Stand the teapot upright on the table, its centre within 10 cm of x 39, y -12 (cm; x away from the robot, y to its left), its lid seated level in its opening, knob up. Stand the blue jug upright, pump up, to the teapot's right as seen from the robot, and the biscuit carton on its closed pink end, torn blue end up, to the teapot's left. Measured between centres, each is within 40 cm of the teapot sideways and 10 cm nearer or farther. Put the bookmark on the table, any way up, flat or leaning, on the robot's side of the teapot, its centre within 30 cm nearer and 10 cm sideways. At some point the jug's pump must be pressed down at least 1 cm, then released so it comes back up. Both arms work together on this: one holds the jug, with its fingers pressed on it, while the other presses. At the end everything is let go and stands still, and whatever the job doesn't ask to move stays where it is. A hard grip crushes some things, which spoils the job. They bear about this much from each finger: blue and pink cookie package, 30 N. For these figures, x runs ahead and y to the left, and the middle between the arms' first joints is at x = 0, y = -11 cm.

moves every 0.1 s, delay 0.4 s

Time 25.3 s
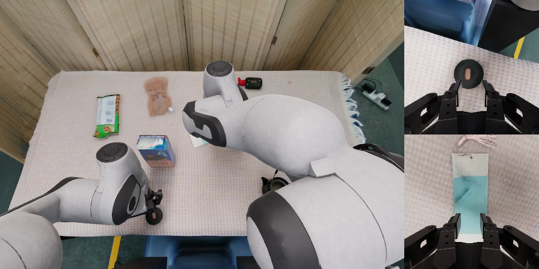C566 R509698344500600499537499407029e539570252 L450698264503596472403496475029e433550204

R499502502 L500500497503503498500
R499501502 L498498497502502499500
R499501502 L497498498
R499501502 L497497498
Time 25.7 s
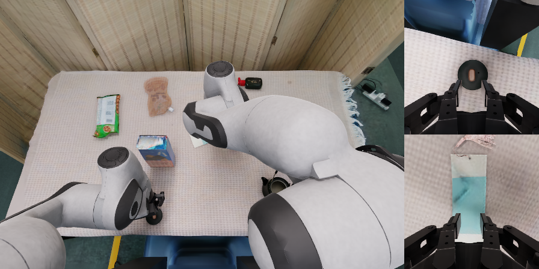C566 R509698344500600500537499407029e539570251 L451699264504597475402498478029e434550203

R499501502 L497497499
R499501502 L497497499
R499501502 L497498499
R499501502 L498499499
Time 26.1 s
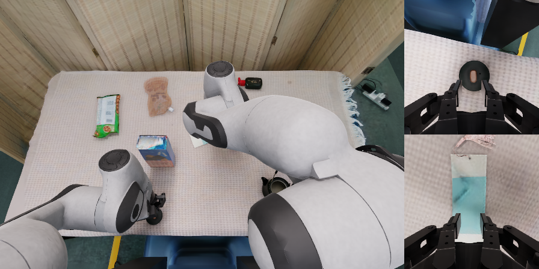C566 R509698344500600500537499407029e539570251 L452700264504597476402499479029e434550203

R499501502 L498500500
R499501502
R499502502 L498501501
R499502501 L499501501
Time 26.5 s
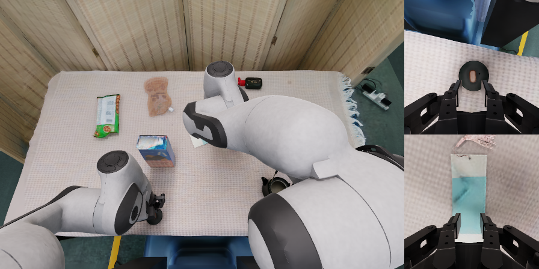C566 R509698344500600500537499407029e539570251 L451699263504597477402499480029e433550201

R499502501
hold
hold
hold
